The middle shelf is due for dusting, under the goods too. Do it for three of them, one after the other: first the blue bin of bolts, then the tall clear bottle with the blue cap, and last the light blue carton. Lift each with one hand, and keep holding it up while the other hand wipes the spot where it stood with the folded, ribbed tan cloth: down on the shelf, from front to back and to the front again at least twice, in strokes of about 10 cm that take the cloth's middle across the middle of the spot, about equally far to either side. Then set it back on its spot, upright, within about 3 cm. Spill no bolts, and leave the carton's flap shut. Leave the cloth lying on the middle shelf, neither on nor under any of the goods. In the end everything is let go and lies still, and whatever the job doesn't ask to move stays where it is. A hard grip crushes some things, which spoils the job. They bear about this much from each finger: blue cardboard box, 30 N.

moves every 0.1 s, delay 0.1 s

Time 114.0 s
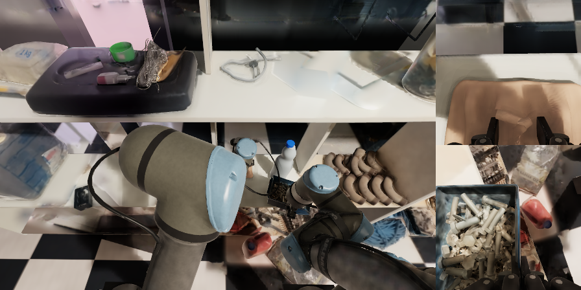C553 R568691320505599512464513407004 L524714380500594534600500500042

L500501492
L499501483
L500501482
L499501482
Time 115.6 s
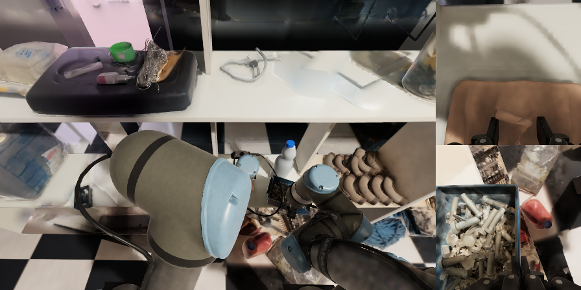C553 R568691320505599512464513407004 L524714360500594534600500500042

L500500490
L500500491
L500500492
L500500493
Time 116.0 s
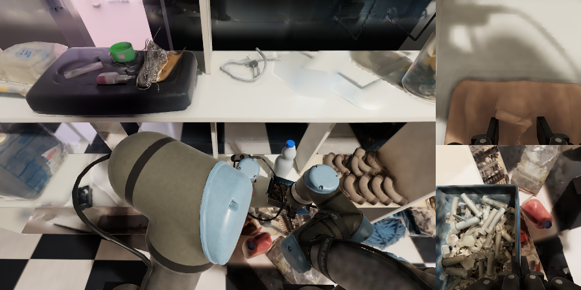C553 R568691320505599512464513407004 L524714357500594534600500500042

L500500494
L500500494
L500500494
L500500496
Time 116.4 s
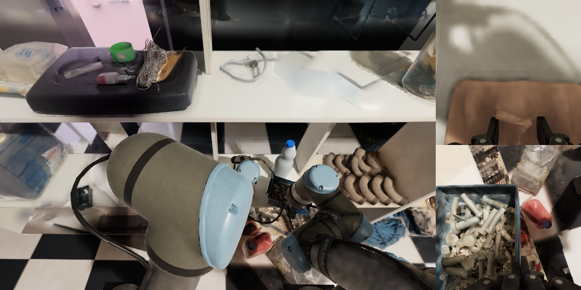C553 R568691320505599512464513407004 L524714355500594534600500500042

L500496493
L500492488
L500493490
L500497496
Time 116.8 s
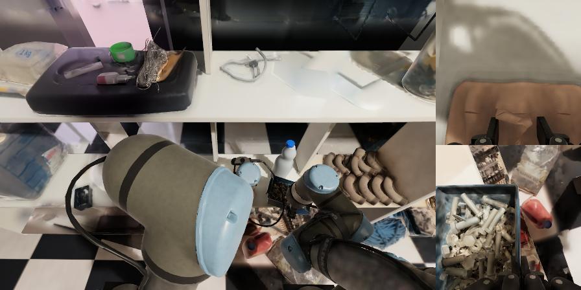C553 R568691320505599512464513407004 L524712351500594534600500500042

L500501501
hold
L500500500
L500500500
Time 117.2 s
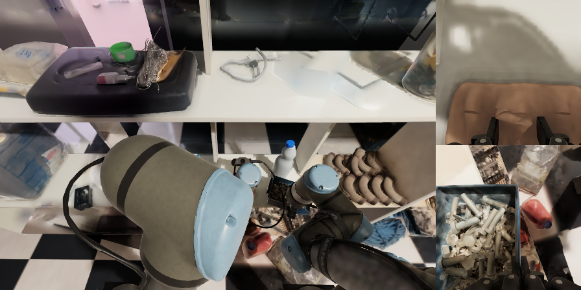C553 R568691320505599512464513407004 L524713352500594534600500500042

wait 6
L492500497
L471500489
L448499479
L435497470499500500490
L440496468
